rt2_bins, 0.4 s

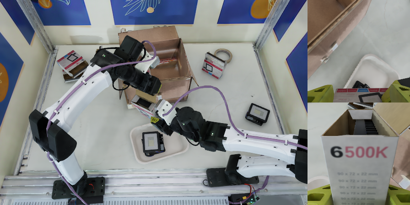R 212 -16 196, 64 66 -40, 76 -62 18, 37. L 296 -4 261, 16 -55 -82, -65 -69 33, 50. Camera -175 18 942, 51 -3 -86, -7 -100 -1

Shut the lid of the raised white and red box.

0 128 128 128 128 128 128 184 99 152 124 129 130 126 118
